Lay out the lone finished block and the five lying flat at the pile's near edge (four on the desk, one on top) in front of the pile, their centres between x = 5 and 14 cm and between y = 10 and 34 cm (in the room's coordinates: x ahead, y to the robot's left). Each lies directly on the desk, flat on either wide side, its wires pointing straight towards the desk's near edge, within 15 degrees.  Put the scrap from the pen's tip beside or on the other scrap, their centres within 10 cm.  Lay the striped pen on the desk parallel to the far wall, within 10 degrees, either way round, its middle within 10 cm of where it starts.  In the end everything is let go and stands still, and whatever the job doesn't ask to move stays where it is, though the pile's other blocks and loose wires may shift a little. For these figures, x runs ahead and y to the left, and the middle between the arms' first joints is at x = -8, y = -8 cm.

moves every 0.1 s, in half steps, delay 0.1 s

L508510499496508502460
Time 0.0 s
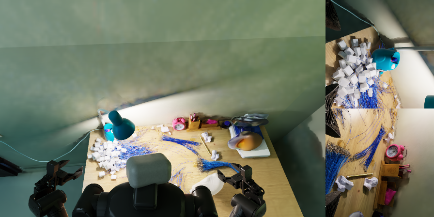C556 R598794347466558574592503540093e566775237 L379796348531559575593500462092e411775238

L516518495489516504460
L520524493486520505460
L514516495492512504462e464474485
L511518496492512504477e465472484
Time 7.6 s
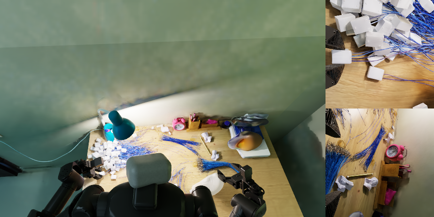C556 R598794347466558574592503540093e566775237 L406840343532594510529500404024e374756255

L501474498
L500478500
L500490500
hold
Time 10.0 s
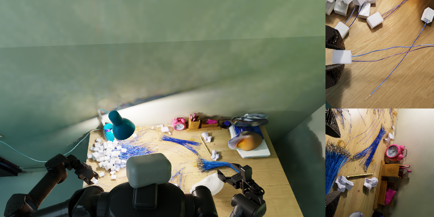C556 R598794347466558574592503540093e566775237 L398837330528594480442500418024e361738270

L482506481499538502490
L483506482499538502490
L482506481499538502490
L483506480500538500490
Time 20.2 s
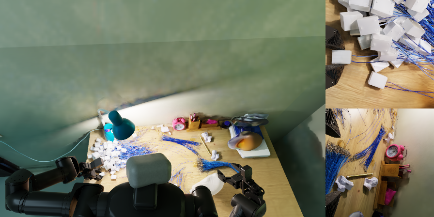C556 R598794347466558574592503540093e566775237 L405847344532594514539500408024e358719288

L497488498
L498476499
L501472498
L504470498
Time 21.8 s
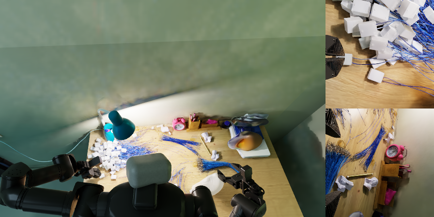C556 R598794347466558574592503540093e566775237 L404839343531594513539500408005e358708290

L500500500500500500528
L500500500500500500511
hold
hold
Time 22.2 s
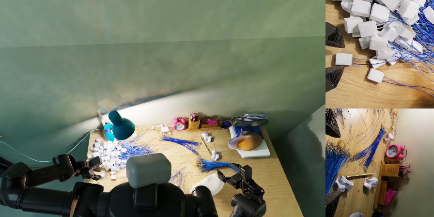C556 R598794347466558574592503540093e566775237 L404839343531594513539500408032e358708290

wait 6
L496510495500502500500
L494520488500504500500
L493524482500504500500
L501524488
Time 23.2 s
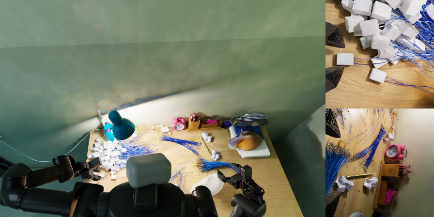C556 R598794347466558574592503540093e566775237 L403842341532594513537500407032e358710290

L505524496
L507516500
L506512502
L505514504
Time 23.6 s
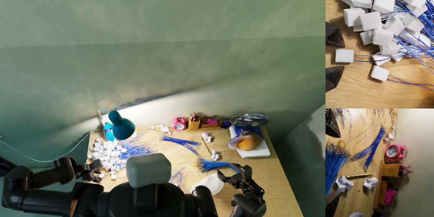C556 R598794347466558574592503540093e566775237 L404845341532594513537500407032e358714289

L506514502
L503510502
L502504501500500500467
L500502500500500500467
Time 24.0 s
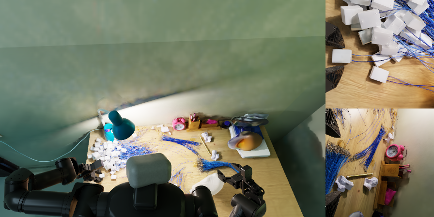C556 R598794347466558574592503540093e566775237 L405847341532594513537500407024e357717288

L500500500500502500476
L500500500500502500477
L502500501500500500477
hold
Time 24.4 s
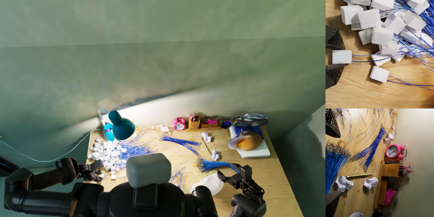C556 R598794347466558574592503540093e566775237 L405847341532594513537500407024e357717288

hold
L501488498
L501476498
L500472497
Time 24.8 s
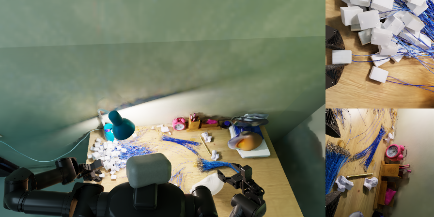C556 R598794347466558574592503540093e566775237 L405845341532594513537500407024e358715289

L500472497
L501470496
L502470497
L501482498
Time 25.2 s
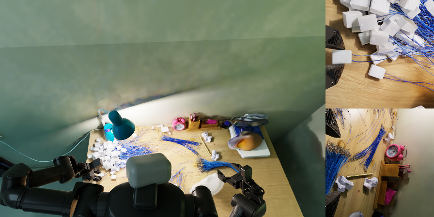C556 R598794347466558574592503540093e566775237 L405839340532594513537500407024e358708290

L500494500
hold
hold
L499498494500516500490
L499498492500532500490
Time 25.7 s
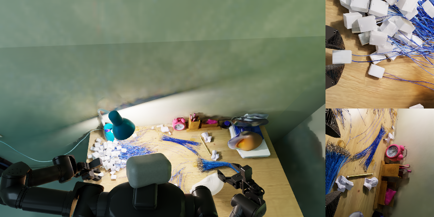C556 R598794347466558574592503540093e566775237 L406839340533594511532500405024e358707291

L492500491499538502490
L492500494500538500490
L492500494500536500490
L493500492500536500490
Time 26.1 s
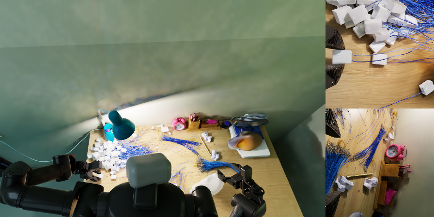C556 R598794347466558574592503540093e566775237 L404838338534594501505500400024e358707292

L495500494500538500490
L492500494500538500490
L494500495500536500490
L494502495502536501490
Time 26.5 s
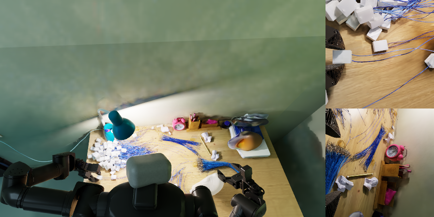C556 R598794347466558574592503540093e566775237 L403838336533594491477499403024e358711291

L495502496501536498490
L494502495501536498490
L494502498502536501490
L495500496500538500490
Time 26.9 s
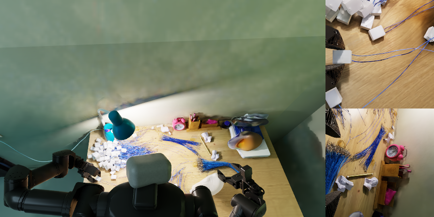C556 R598794347466558574592503540093e566775237 L402839334529594483451499413024e358718289

L498500499501536498490
L496502502503534500490
L498500503501536498490
L498500503502536497490
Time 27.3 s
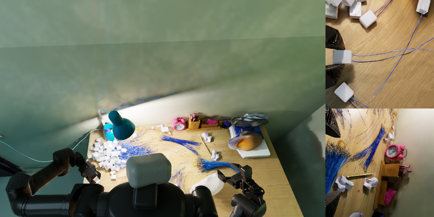C556 R598794347466558574592503540093e566775237 L400839331523594474428498430024e359730285

L499502504504536498490
L497504498501536498490
L498504499501536498490
L496504499500536500490
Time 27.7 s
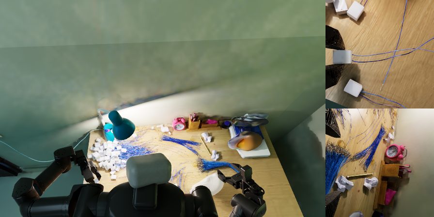C556 R598794347466558574592503540093e566775237 L400840330516594470412500452024e362740286

L497504498500538500490
L497504498501538498490
L497504498501538498490
L495504496500538500490
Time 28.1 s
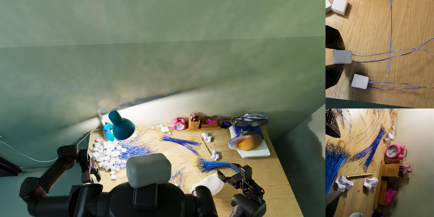C556 R598794347466558574592503540093e566775237 L398840329508594466402500478024e365747289

L498506496500538500490
L496508495500538500490
L498516499500522500490
L500524500500508500490
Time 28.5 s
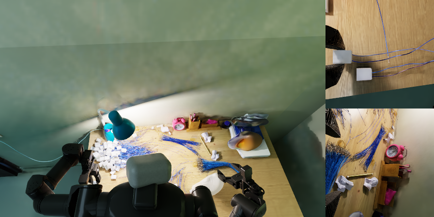C556 R598794347466558574592503540093e566775237 L398842328499594465400500502024e368751293

L500516500
L502514501e500496507
L500516503e500496507
L497514500
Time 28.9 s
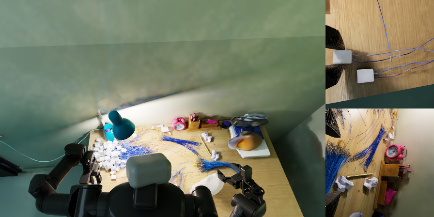C556 R598794347466558574592503540093e566775237 L398846328499594465400500503024e369753294

L500512500
L500508500500500500514
L500502500500500500510
L499500502500500500509
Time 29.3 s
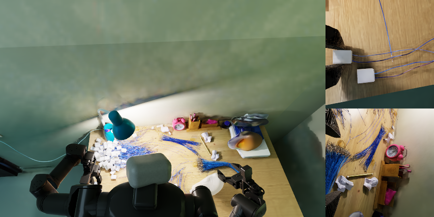C556 R598794347466558574592503540093e566775237 L398847328499594465400500503030e370753295

hold
hold
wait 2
L500488500
L500476500
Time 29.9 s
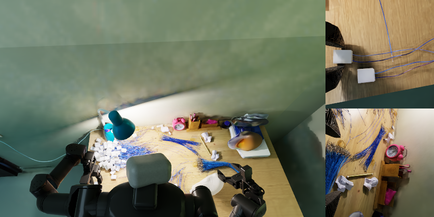C556 R598794347466558574592503540093e566775237 L398847328499594465400500503033e369752295

L497478500
L497478500502488501500
L500474500502474501500e475458484
L498472499500468500500e470450480
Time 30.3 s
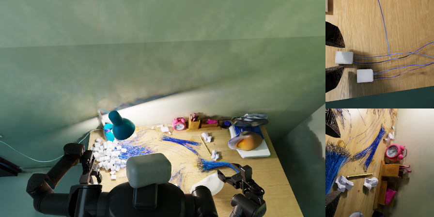C556 R598794347466558574592503540093e566775237 L398842328503594466400500493033e366748293

L495472496499466502500
L496486495499480502500
L495494496
hold
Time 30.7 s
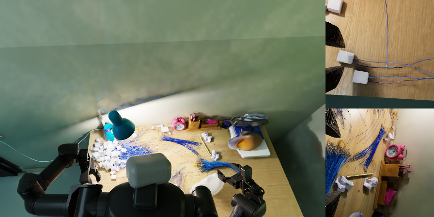C556 R598794347466558574592503540093e566775237 L398838328507594466402500479033e362740290

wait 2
L512496504504486501500
L521494508506472502500
L513492502503480502500
L516494502503478502500
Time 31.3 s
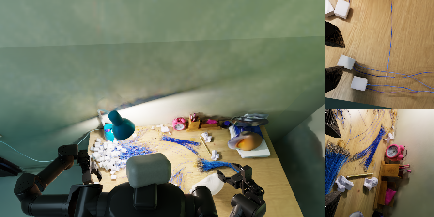C556 R598794347466558574592503540093e566775237 L401837329511595470406500466033e361736289

L524494508506470502500
L516494502504480501500
L516494499503480502500
L524494505503470502500
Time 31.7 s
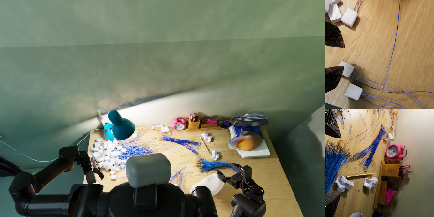C556 R598794347466558574592503540093e566775237 L405836331515596476414501449033e359729287

L517494500502480501500
L516496499503480502500
L522496507505470504500
L517498498502480504500
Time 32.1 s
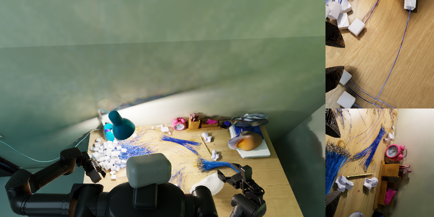C556 R598794347466558574592503540093e566775237 L409835334517597483426501433033e358724287

L520500497500480503500
L525498504502470504500
L520498500503478502500
L521498498503480502500
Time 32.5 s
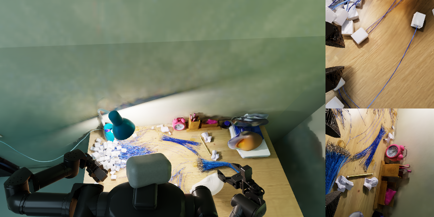C556 R598794347466558574592503540093e566775237 L413835335518598488438502422033e358721288

L522500504502470504500
L523500500500480503500
L523500500500482503500
L522500504502476504500
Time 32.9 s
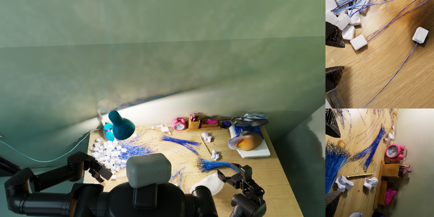C556 R598794347466558574592503540093e566775237 L415835336516598492450501413033e358722287

L526500502502476501500
L524500501502478501500
L519500502500480503500
L522500501502482501500
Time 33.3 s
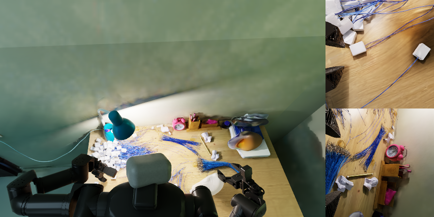C556 R598794347466558574592503540093e566775237 L419835337514599496467501405033e359728286

L519500504502484501500
L518502503500486500500e511546486
L518502503500486500500
L516500502502486501500
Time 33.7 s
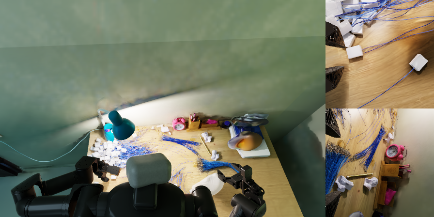C556 R598794347466558574592503540093e566775237 L421835338513599499478501402033e360736284

L514500501502488501500
L514502501500490500500
L512502501499490502500
L509500502500492500500
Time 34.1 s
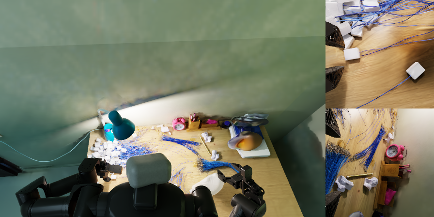C556 R598794347466558574592503540093e566775237 L423835338511599500486502401033e362742283

L512500501500494500500
L509500502499492502500
L513502500500492500500
L512502501500492500500
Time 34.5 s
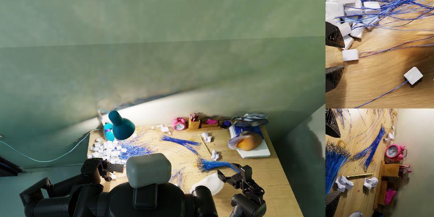C556 R598794347466558574592503540093e566775237 L425835339510599501492502400033e364747283

L510500503500490500500
L510500503500490500500
L512500501500492503500
L512502501500492503500
